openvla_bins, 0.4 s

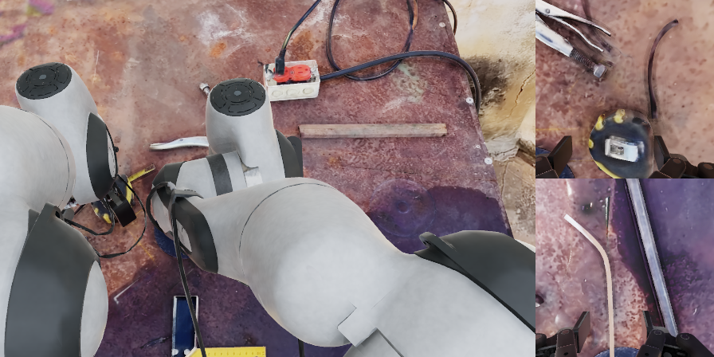R -41 68 1025, -1 48 88, 2 88 -48, 59. L -271 45 1036, 0 48 88, -64 -68 37, 86. Camera 968, 0 -46 -89

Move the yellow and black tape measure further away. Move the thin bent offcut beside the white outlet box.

128 129 130 127 127 127 167 128 128 128 128 128 128 247
